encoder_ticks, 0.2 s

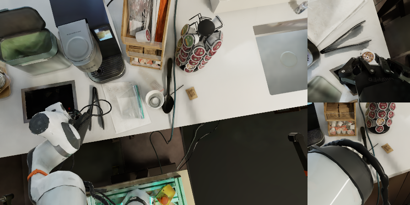R joints 16 3 8 -138 -2 143 -35, 454 200 52, 2 0 -100, -86 50 -2, 49. Camera 355 -159 1028, 13 -3 -99, -20 -98 0
2228,2085,2137,473,2023,3679,1648,49

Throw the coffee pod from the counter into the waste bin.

2238,2130,2152,587,2010,3618,1757,10
